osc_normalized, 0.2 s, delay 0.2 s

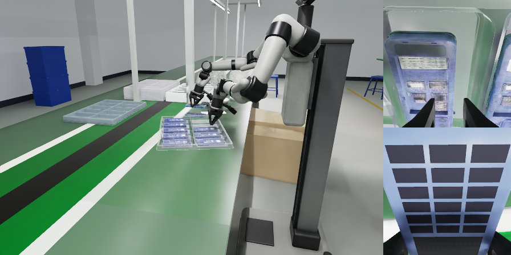R 549 -311 74, 30 -1 -95, 11 99 2, 54. L 377 -26 56, 23 4 -97, -33 94 -4, 20. Camera 130 1278 477, 25 -91 -32, -96 -26 0

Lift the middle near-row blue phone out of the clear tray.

[0.001, -0.001, -0.044, -0.001, -0.001, 0.001, 0.70, 0.015, 0.008, -0.022, -0.003, -0.005, 0.004, 0.53]
